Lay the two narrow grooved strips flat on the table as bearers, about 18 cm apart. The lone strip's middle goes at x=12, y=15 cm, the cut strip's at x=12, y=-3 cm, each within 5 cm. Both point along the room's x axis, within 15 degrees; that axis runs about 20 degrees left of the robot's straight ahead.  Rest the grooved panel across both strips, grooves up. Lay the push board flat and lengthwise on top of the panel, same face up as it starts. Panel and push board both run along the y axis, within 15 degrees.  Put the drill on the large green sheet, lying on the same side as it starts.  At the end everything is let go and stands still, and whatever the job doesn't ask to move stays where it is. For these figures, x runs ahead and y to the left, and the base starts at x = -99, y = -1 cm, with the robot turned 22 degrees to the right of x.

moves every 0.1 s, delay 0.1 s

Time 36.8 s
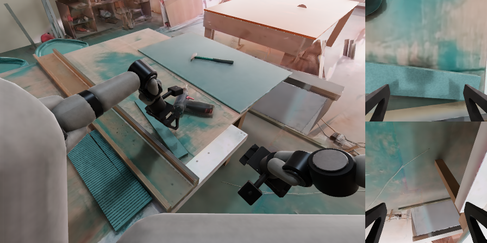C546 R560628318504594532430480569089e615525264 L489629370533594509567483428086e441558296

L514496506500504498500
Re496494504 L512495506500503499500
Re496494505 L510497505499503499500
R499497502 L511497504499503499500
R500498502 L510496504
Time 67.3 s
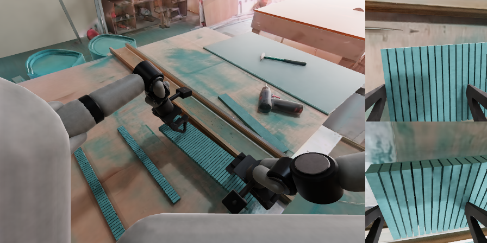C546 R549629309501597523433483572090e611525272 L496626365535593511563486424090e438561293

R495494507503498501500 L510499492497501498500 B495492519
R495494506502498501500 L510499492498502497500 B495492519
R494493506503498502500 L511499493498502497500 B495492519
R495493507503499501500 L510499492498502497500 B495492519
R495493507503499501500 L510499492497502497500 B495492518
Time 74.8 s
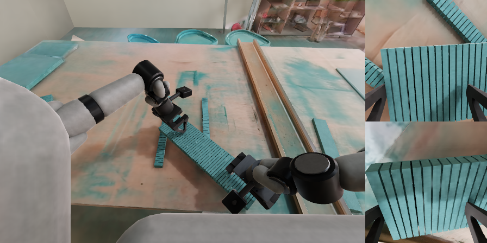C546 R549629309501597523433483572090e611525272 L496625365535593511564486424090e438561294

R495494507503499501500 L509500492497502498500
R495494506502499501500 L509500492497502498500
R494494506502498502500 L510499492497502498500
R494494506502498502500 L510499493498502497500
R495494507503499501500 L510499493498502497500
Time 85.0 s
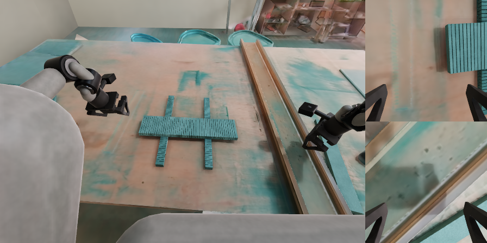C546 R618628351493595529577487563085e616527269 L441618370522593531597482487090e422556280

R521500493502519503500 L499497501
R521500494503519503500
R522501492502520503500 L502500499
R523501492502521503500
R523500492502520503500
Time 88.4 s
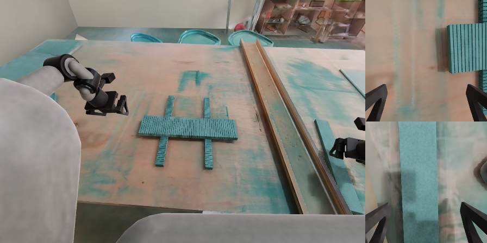C546 R644638340512591539596500472080e619534265 L440617371521592532598482487090e421551281

R499511502
R498510502
R497507502
R498506502
R498506503
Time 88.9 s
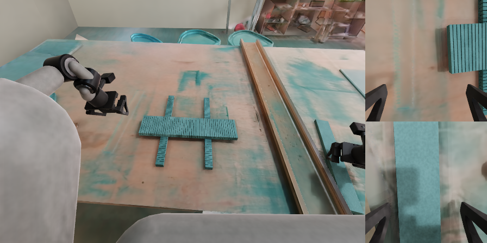C546 R645642340512591539596499471080e619537267 L440617371521592532598482487090e421551281

R498508502
R497509502
R498505502
R497502502
R498500503
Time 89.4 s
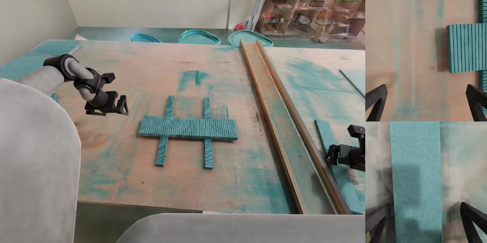C546 R645645340512591539596499471080e618539267 L440617371521592532598482487090e421551281

R498500503
R498500503
R498500502
R499499501
hold
hold
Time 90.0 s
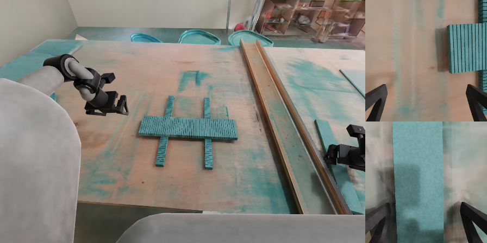C546 R644645341512591539596500472080e618539268 L440617371521592532598482487090e421551281

R499499500500500500460
R499499500500500500460
R500499500500500500460
R500499500500500500460
R500500500500500500460
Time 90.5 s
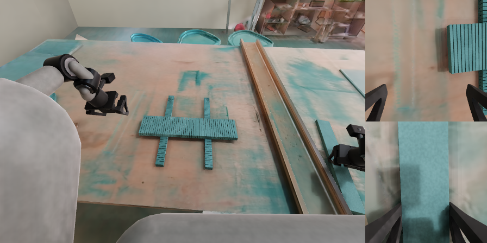C546 R644645341512591540596500472050e618539268 L440617371521592532598482487090e421551281

R500500500499500500460
R500489500
R500478500
R502464499
R506452502
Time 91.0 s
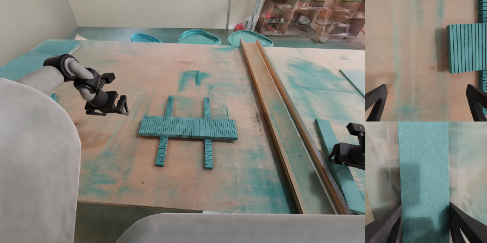C546 R643640341511591539596500474050e618535266 L440617371521592532598482487090e421551281

R507456501
R506465500
R503482498
R502493498
R501498498
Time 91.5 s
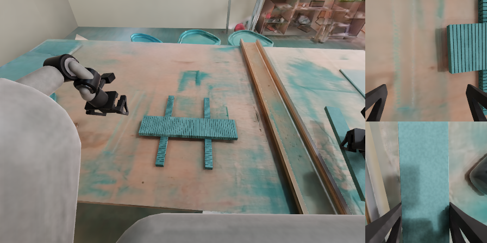C546 R645627342512591540596499473050e619527263 L440617371521592532598482487090e421551281

R501498498
R501497498
R501497498
R501497499
R502497500
R501498500
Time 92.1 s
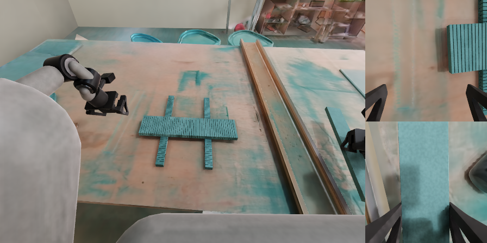C546 R645627342512591540596499472050e619527262 L440617371521592532598482487090e421551281

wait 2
R487499504501495500490
R473500507500490500490
R463500511500486500490
R463499513501485500490
R461500513501486501490
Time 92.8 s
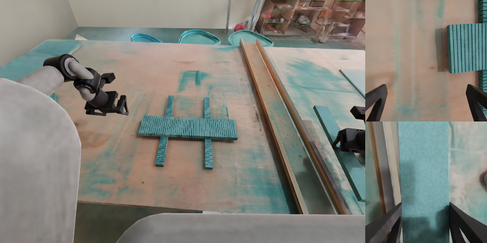C546 R634626344507591541599499486050e619527263 L440617371521592532598482487090e421551281

R461502511500486501490
R461501512500485500490
R461501512500486500490
R460500512500486501490
R460501511500485501490
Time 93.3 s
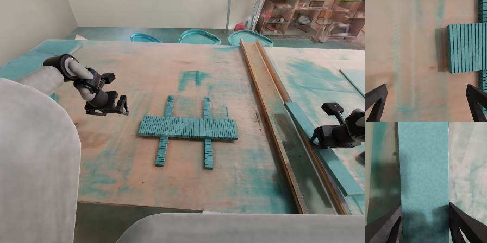C546 R617627349497591541600499509050e618528266 L440617371521592532598482487090e421551281

R462501511501486500490
R461501511501486500490
R459501511500485501490
R460500511500486501490
R459500512500486501490
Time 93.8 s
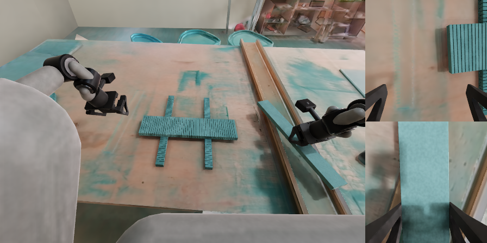C546 R602627353489591540596499529050e616529270 L440617371521592532598482487090e421551281

R459500511500485500490
R460500511500485500490
R460500511501485501490
R459500511501485501490
R461500510500486500490
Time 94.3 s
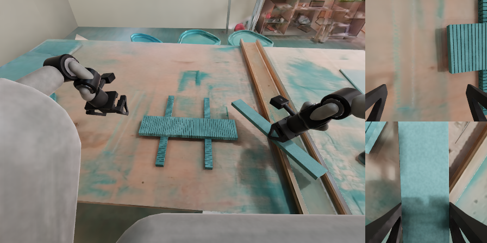C546 R582628358479591536585500552050e612533277 L440617371521592532598482487090e421551281

R460500510500486500490
R459500511500486501490
R462501510500486500490
R462501510500486500490e489512515
R460499511501486500490e488512516
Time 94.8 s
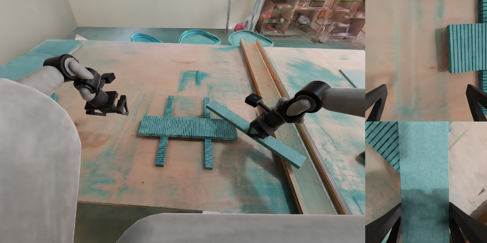C546 R566629362472591530573500569050e608536283 L440617371521592532598482487090e421551281

R460499511501487501490
R459500510500486501490
R460499512500486501490
R461498511501486501490
R459498510501486501490
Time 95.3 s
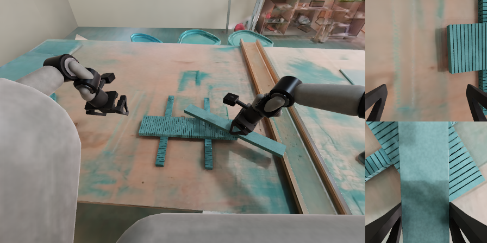C546 R547630366465591521554501584050e599541292 L440617371521592532598482487090e421551280

R459499511501486500490
R459499510501486501490
R457498509500485501490
R458499510500485501490
R459498510501486501490
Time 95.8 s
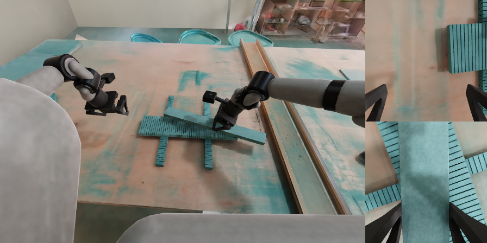C546 R532630371462591514536501593050e590543299 L440617371521592532598482487090e421551280

R457498508501485501490
R458499508500485500490
R460498508500486501490
R471497504501491501490e483507506
R477498504501493501490
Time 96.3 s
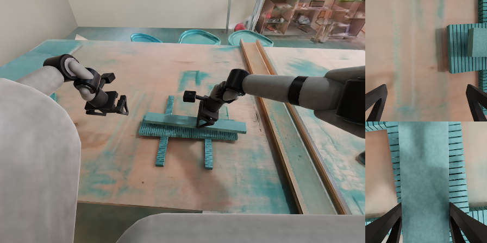C546 R514630375459591506514500599050e576546305 L440617371521592532598482487090e421551280

R481504503499493501490
R480504502499493501490
R483505500500495501490
R488508500
R491508500
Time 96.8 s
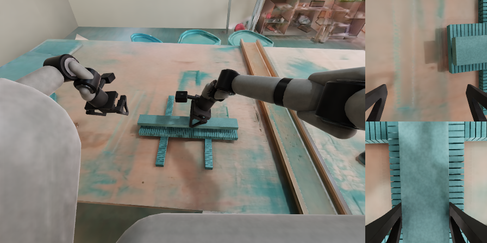C546 R509633377460591502506501600050e571548306 L440617371521592532598482487090e421551280

R493505499
R493504499
R494504501
R495506500
R494506499
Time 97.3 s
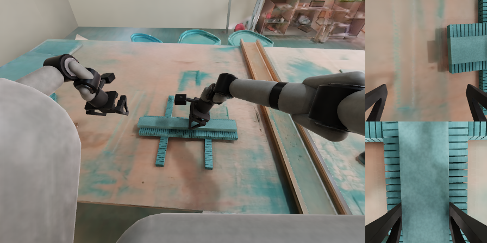C546 R509637376460591502506501600050e569550306 L440617371521592532598482487090e421551280

R494504499
R495502499500499501529
R495500500500499501529
R495500500500500501526
R496501499500500501507
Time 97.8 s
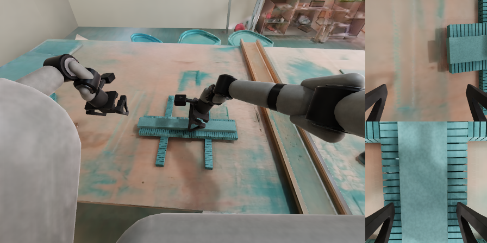C546 R509637377459591502506500600076e568551307 L440617371521592532598482487090e421551280

R496501498
R497501499
hold
R498499500
hold
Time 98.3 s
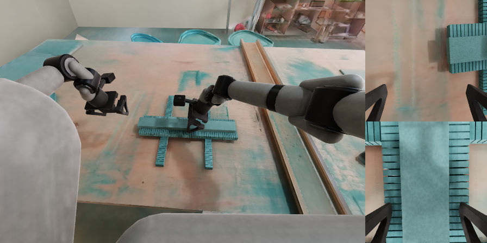C546 R507637377458591502506501600077e569550306 L440617371521592532598482487090e421551280

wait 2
R501487500
R501475500
R516467498500503499500
R530463497501506500500
R544481494500508499500
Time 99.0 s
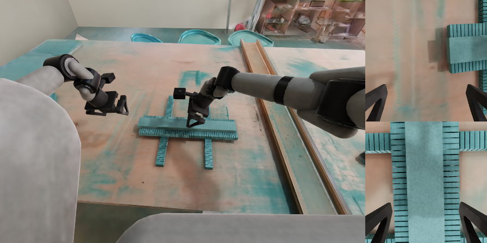C546 R510625376456590504509499600077e575546305 L440617371521592532598482487090e421551281

R548496494499509499500
R544503491499509499500
R529504492498506499500
R527502492498506500500
R530501490499507501500
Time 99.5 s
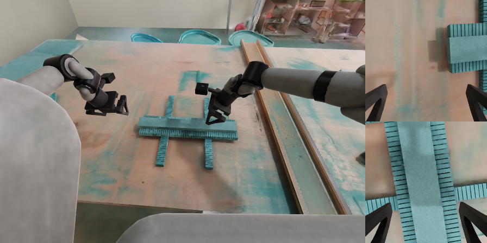C546 R527623375457590510520498598077e588541300 L440617371521592532598482487090e421551280

R541502489499509500500
R532505492498506500500
R529504491498506500500e518500487
R529501489499507501500
R538502489499509501500
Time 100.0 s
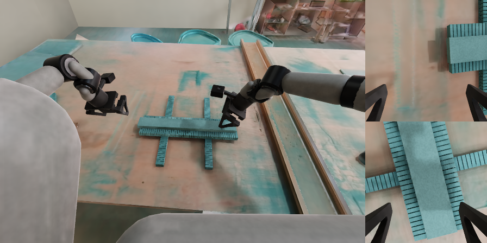C546 R540624370457589514530499595077e597539294 L440617371521592532598482487090e421551281

R530500494499506500500
R528499493499506500500
R528499490500507502500
R536500487500508502500
R530502490499506500500
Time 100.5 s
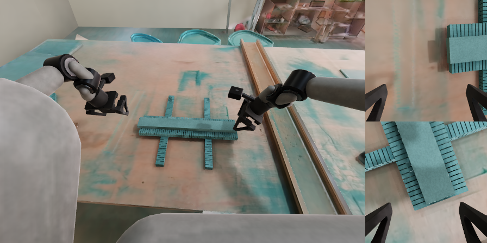C546 R557624368459589521542498591077e605537287 L440617371521592532598482487090e421551281

R526501488498506500500
R525499485499507502500
R535499483499508502500
R529503486498506500500
R526503484499506500500
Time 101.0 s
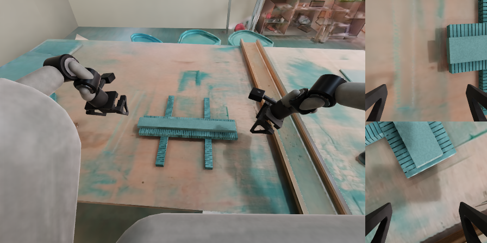C546 R573623363462589525552498585077e611533278 L440617371521592532598482487090e421551280

R523501481499506502500
R534502477499508501500
R526503484499506500500
R525502483499506500500
R522501480499506502500
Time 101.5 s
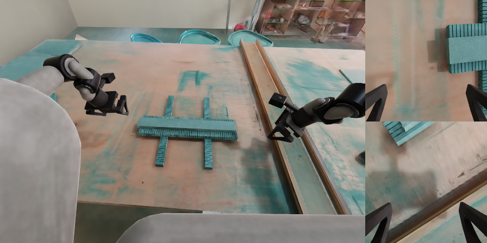C546 R583623357462588530559498581077e616529271 L440617371521592532598482487090e421551280

R532502475499508501500
R525502482499506500500
R523501481499506501500
R521500479499506502500
R530502472499508501500
